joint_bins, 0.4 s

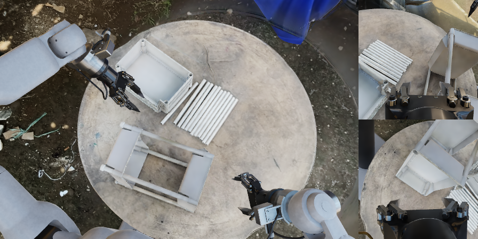R joints -118 -11 91 127 24 0 -66, 324 -149 283, 6 46 -89, 74 58 35, 88. L joints 103 31 -59 -89 -74 21 68, 453 238 322, -1 -64 -77, -92 -29 25, 59. Camera 133 -47 1275, 32 14 -94, 42 -91 0

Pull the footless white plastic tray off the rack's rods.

132 66 141 116 138 135 120 255 125 165 128 123 127 142 130 152
